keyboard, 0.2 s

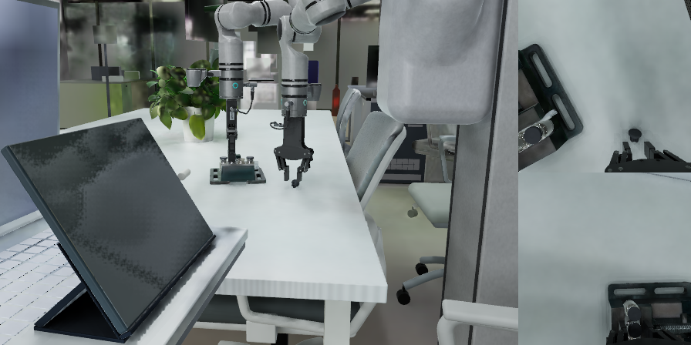R -66 216 1168, -1 100 0, -8 0 100, 29. L 78 250 1095, 0 100 1, 93 0 -38, 25. Camera 283, 0 22 98, 100 0 0

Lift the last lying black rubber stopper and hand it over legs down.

L> f2
